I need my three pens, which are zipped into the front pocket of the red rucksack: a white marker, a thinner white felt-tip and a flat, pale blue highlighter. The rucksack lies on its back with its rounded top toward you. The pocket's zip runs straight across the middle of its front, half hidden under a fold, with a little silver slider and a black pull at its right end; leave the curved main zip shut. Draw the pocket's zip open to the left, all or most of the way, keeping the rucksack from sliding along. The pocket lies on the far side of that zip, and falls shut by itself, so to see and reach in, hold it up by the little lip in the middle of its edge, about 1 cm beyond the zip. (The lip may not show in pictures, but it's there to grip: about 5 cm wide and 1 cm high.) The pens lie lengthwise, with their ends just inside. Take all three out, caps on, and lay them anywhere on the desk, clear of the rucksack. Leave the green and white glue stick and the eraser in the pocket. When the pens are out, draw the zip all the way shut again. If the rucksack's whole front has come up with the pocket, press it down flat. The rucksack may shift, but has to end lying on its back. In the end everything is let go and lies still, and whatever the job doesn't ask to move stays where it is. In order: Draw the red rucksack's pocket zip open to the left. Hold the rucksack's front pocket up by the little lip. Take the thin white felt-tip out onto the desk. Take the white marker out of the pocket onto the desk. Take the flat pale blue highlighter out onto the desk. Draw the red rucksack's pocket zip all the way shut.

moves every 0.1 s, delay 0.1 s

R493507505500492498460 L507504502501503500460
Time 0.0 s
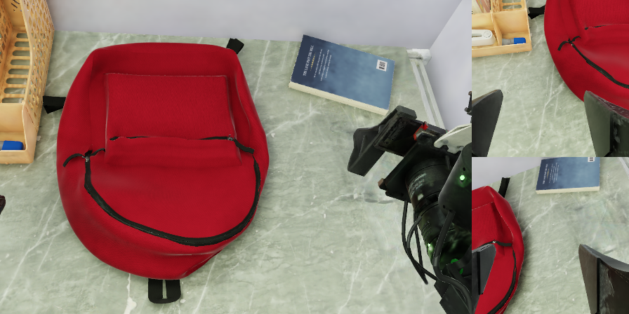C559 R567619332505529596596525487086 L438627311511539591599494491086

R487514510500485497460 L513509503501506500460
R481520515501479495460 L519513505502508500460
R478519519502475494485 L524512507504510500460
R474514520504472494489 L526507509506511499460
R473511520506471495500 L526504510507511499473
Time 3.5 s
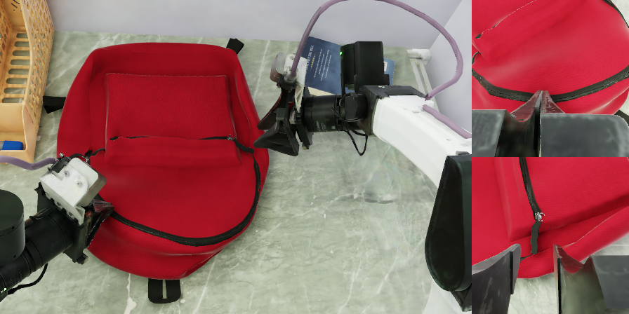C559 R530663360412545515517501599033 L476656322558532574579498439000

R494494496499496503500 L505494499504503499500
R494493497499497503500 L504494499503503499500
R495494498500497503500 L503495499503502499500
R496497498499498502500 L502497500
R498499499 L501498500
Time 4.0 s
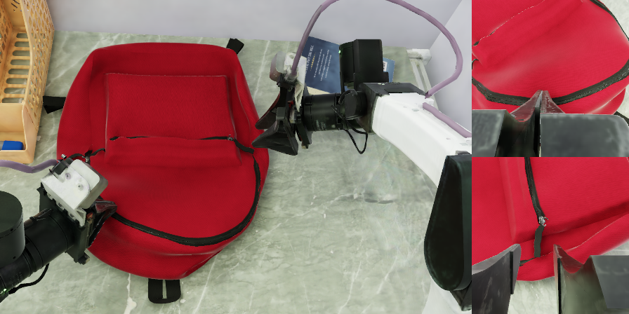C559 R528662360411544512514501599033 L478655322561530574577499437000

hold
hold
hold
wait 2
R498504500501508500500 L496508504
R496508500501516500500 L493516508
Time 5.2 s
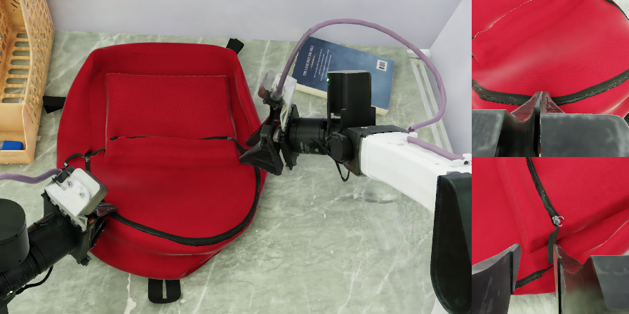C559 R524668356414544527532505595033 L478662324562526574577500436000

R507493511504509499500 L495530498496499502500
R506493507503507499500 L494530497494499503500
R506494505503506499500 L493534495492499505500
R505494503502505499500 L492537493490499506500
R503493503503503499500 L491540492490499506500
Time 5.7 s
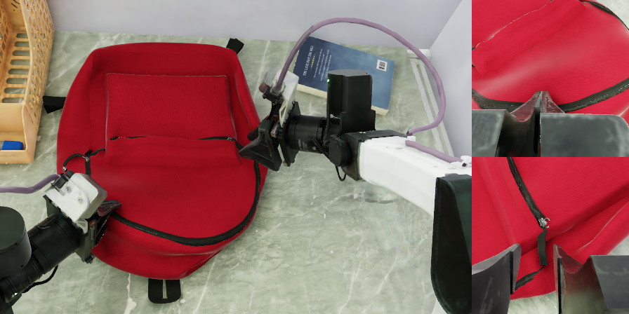C559 R526668358416544533538503592033 L479662326563518575577501436000

R502494503 L490543491489499507500
R501498501 L490546490488499507500
R500502499 L489549490486499508500
R500503498 L489551489485499509500
R500503498 L488551488484499510500
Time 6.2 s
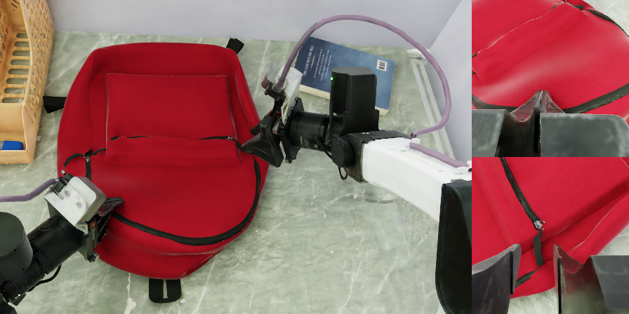C559 R526666360417543536540501592033 L479662327564512576576503436000

R500502499 L488551487483499510500
R500502499 L487551486482498511500
R499502499 L487551486482499511500
L487552486482498511500
L487552486482498511500
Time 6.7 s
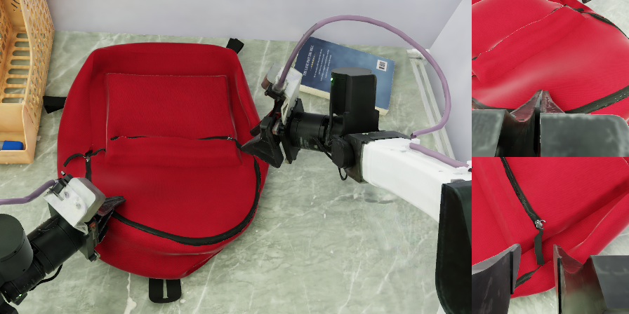C559 R526666359417543536540501592033 L480661327564511576576503436000

L487552486481499511500
L487552486481498511500
R500504499 L487552486481498511500
R500507499499500501500 L487552486481498511500
R500509499 L487552486481498511500
R499511499499501501500 L487552486481499511500
R499512500 L487552486481498511500
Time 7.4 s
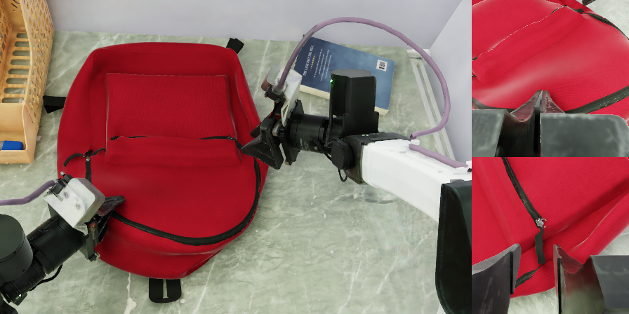C559 R526667359417543536540501592033 L480661327564511576576503436000

R499512501499502501500 L487552486481498511500
R500514502 L487552486481499511500
R499516502498503500500 L487552486481498511500
R500516502498503500500 L487552486481499511500
R500517502498503500500 L487552486481498512500
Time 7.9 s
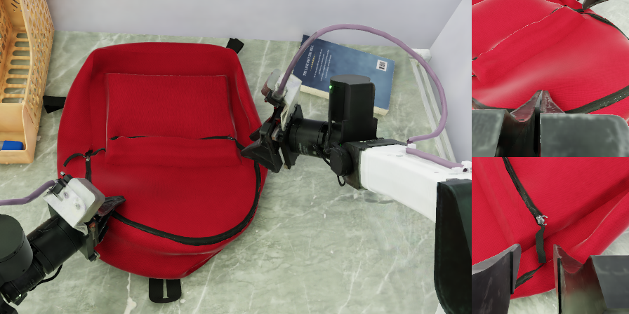C559 R526669359417543537541501591033 L480661327564511576576503436000

R499517502498503500500 L487552486481499511500
R499516502 L487552486481498511500
R499516502 L487551486481498511500
R499516502 L487552486481498511500
R499515502 L487552486481498511500
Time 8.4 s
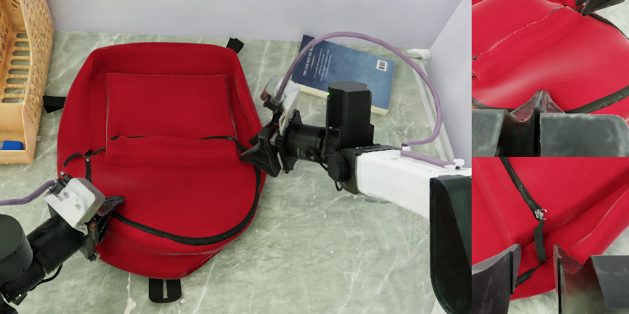C559 R526672359418543538542502591033 L480661327564511576576503436000

R499516501 L487551486481499511500
R499517501 L487552486481498511500
R499516502 L487552486481498511500
R499517501 L487551486481498511500
R499517501 L487552486481498511500
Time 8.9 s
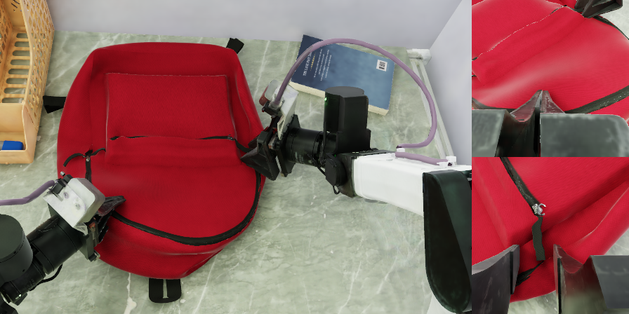C559 R526676359418543538543502590033 L480661327564511576576503436000

R499515501 L487552486481498511500
R499516501 L487551486481498511500
R499516501 L487552486481498511500
R499516501 L487552486481498511500
R499517501 L487551486481498511500
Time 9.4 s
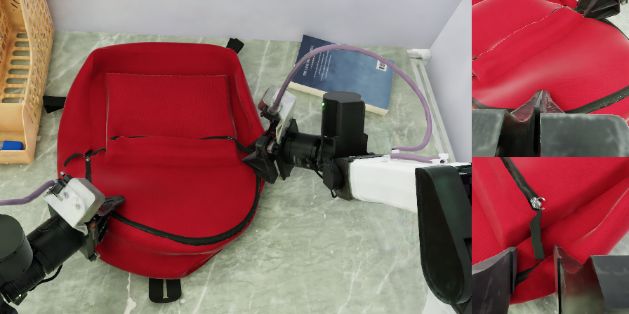C559 R526679359418543538543502590033 L480661327564511576576503436000

R499516501 L487552486481498511500
R499516501 L487552486481498511500
R499514500 L487551486481498511500
R500500500500500500500 L487552486481498511500
R500500500 L487552486481498511500
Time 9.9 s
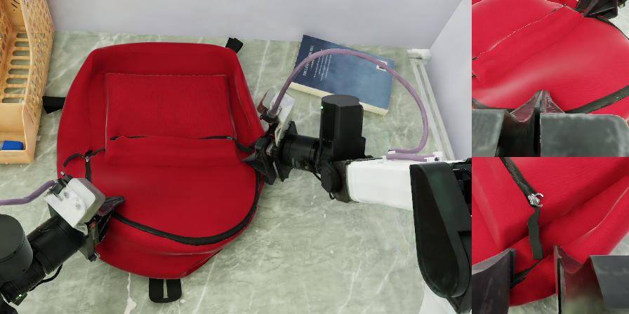C559 R526680359418542538543501591033 L480661327564511576576503436000

L487551486481498511500
L487552486481498511500
R500501499500500500467 L487552486481498511500
R500501499499500500467 L487551486481498511500
R500501499499500500479 L487551486481498511500
R500502499499500500493 L487551487481498511500
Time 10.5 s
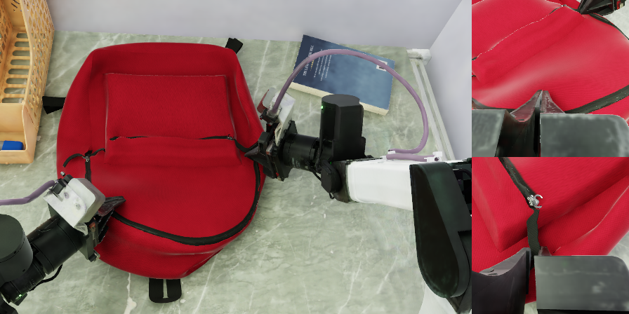C559 R526680359418542539542500591007 L480661327564511576576503436000

R500502499499500500493 L487551487482498511500
R500502499499500500493 L487551487482498511500
R500502499 L487551486482499511500
R500502499 L487551486481498511500
R500502499 L487551486481499511500
R500502499 L487551486481498511500
R500499499496499493493 L487551486482499511500
R500497499493497486493 L487551486482499511500
R500494499490496479493 L487551486482498511500
R501493499489496475493 L487551486481499511500
R504492498490496473493 L487551486481498511500
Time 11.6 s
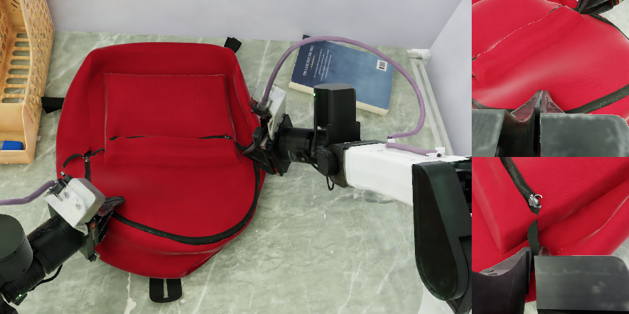C559 R525679360423555532539501592007 L480661327564511576576503436000

R506492497490495473493 L487552486481499511500
R506492497490494473493 L487551486481498511500
R504492498490493474493 L487551486481498511500
R503492498489493475493 L487551486481498511500
R502493497489493475493 L487551486481499511500
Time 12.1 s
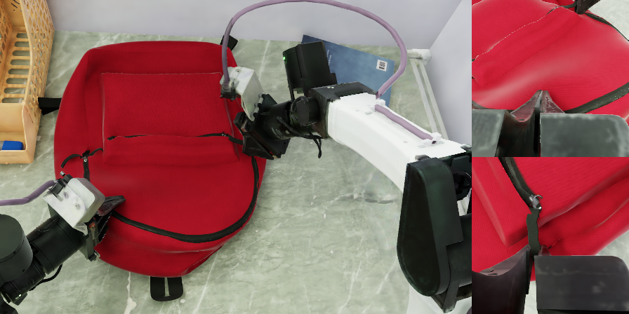C559 R526675360444581520534500594007 L480661327564510576576503436000

R500493496490495477493 L487551486481499511500
R498494494491496479493 L488551486481499511500
R488496492493499485493 L488551486481499511500
R477498490495501490493 L487551486481499511500
R465499489497505496493 L488551486481499511500
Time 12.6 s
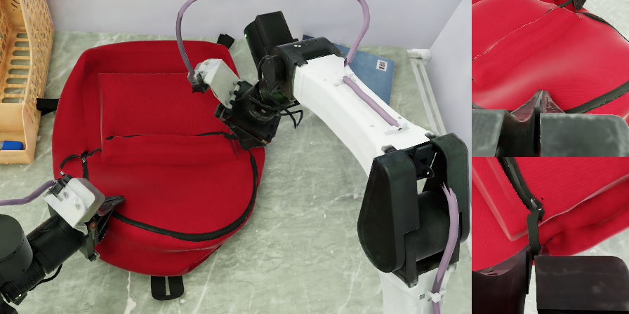C559 R524673360464593511531500595007 L479661327564510576576503436000

R456500488498509499493 L488551486481499511500
R450501487499513502493 L487551486481498511500
R446502487500516504493 L487551486481498511500
R454502490501514505493 L487551486481498511500
R452503489501515506493 L487551486481498511500
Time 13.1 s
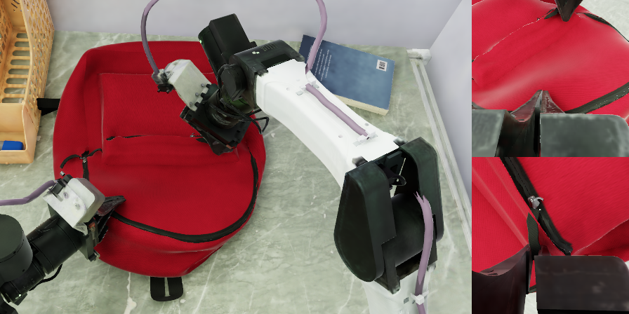C559 R510672356468593517544499590007 L480661327564510576576503435000

R450504489502516506493 L487551486481498511500
R456504491501514506493 L487551486481498511500
R453504490502516506493 L487551486481498511500
R450504490502518506493 L487551486481498511500
R448504490503522505493 L487551486481498511500
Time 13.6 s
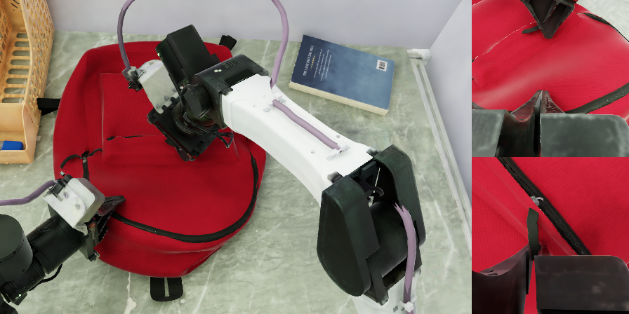C559 R497672353468591525561500579007 L480661327564510576576503435000

R447504490503524505493 L487551486481498511500
R451504491503524504493 L487551486481498511500
R458503493503523504493 L487551486481498511500
R465503494502520503493 L487551486481498511500
R476503497502515502493 L487551486481498511500
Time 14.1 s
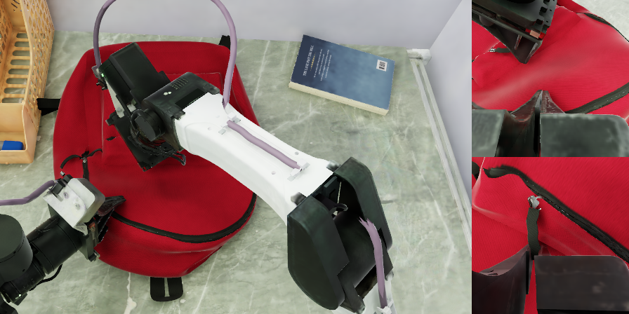C559 R482673349472589536580500560007 L480661327564511576576503435000

R481503498502512501493 L487551486481498511500
R484503498501510501493 L487551486481498511500
R483503498501509500493 L487551486481498511500
R483503498502508500493 L487551487481498511500
R483504498502508500493 L487551486481498511500
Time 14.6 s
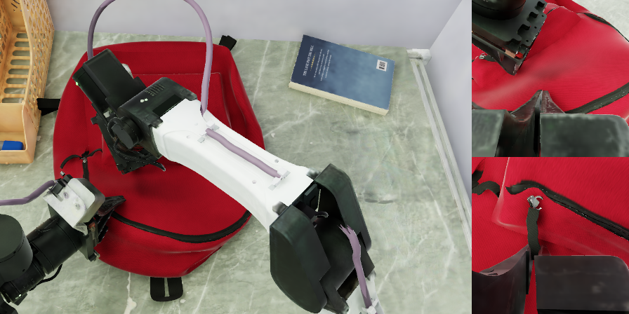C559 R477673347476589539587501550007 L480661327564511576576503436000

R485504498502508500493 L487551486481498511500
R485503498502508500493 L487551486481498511500
R488504499502506500493 L487551486481498511500
R490504499502503500493 L487551486481498511500
R491504500 L487551486481498511500
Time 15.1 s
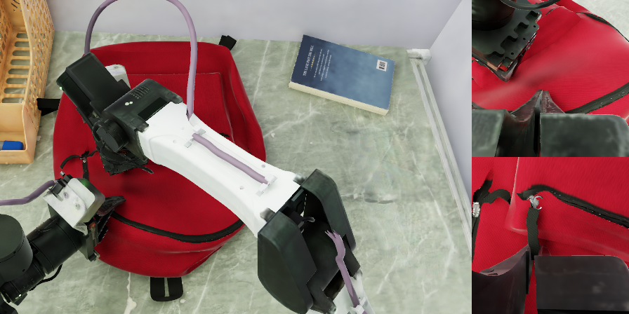C559 R475673347479589541591501542007 L479661327564511576576503436000

R491504500 L487551486481498511500
R491504500 L487551486481498511500
R491504500 L487551486481498511500
R492504500 L487551486481498511500
R493503500 L487550486482499511500
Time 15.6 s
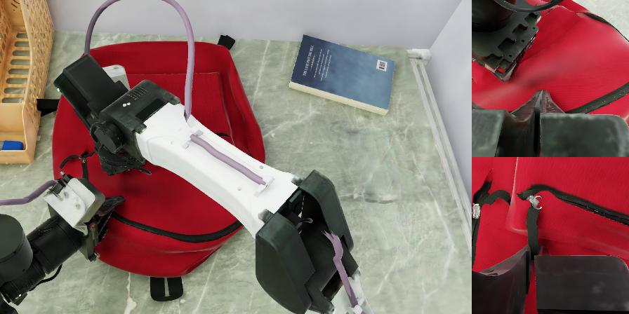C559 R474673347480589542591501541007 L479661327564511576577503436000

R494502500 L488550486482499511500
R496502501 L488550486482499511500
R497501501 L488550486481499511500
R498501501 L488550486481499511500
R498501501 L488550486481499511500
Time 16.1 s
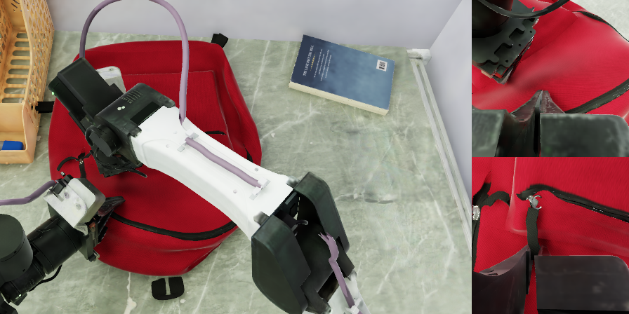C559 R473673346480588543591500541007 L479662327564512576577503436000

R498501501 L488549486482499510500
L488549486482499510500
L489549486482499510500
L488549486482499510500
L488549486482499510500
R499500501500500500526 L489549486482499510529
R499500501500500500526 L488549486482499510529
R500500500500501500524 L489549485482499510524
R504501497 L494550482481501510500
R506501496 L494550482481502510500
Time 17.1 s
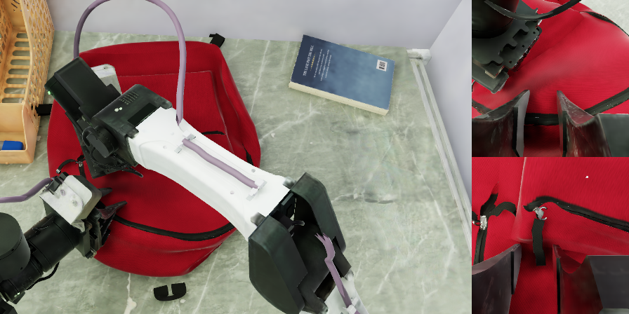C559 R471673348478587545590500543032 L477662328561512578578504438027

R507501497 L494550482481502510500
R507501497 L494550482481502510500
R509487497503501501500 L494550482481502510500
R511473498508501503500 L494550482481502510500
R514460499513501505500 L494538482481502510500
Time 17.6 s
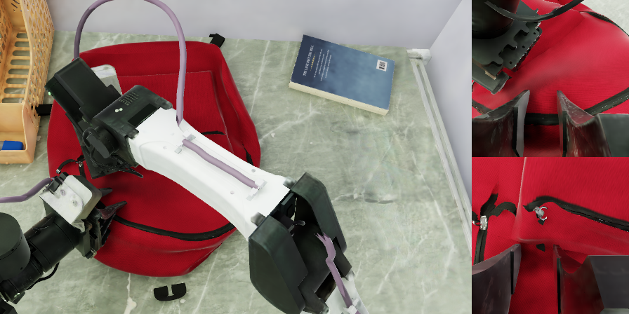C559 R471673347477586546590501543032 L477662328561512578578504438027

R514446501517501506500 L494526482481501510500
R512443508519498509500 L494515483482501510500
R508441518522495512500 L494508484482501509500
R505445527521490515500 L496497491486500507500
R502450529520484517500 L498486496489500505500
